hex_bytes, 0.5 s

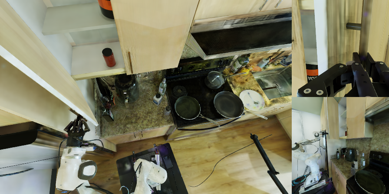R -370 721 237, -1 1 100, -100 0 -1, 13. Camera 1446, 0 90 44, 100 0 0

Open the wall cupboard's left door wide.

7FF7E68027FD7E77F7A37
